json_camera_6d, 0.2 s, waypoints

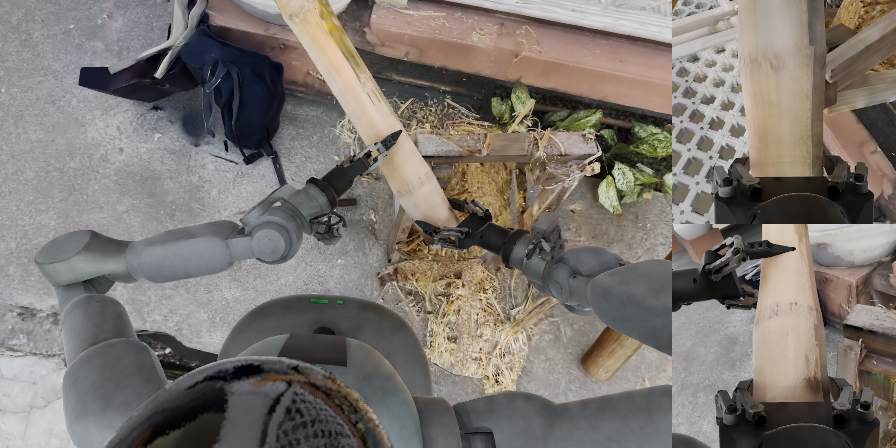R 185 -27 797, -66 -37 66, 73 -54 43, 77. L 100 -165 776, 69 -63 35, -39 9 92, 77. Camera 1239, 0 -25 -97
{"right": {"position": [0.185, -0.027, 0.797], "rotation": [-0.198, -0.756, -0.624, 0.725, -0.541, 0.425], "gripper": 0.077}, "left": {"position": [0.100, -0.165, 0.776], "rotation": [0.606, 0.774, 0.184, -0.389, 0.087, 0.917], "gripper": 0.077}}

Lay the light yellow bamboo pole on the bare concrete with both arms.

{"right": {"position": [0.169, -0.023, 0.809], "rotation": [-0.277, -0.733, -0.621, 0.686, -0.603, 0.406], "gripper": 0.036}, "left": {"position": [0.073, -0.152, 0.786], "rotation": [0.671, 0.720, 0.175, -0.356, 0.106, 0.928], "gripper": 0.036}}
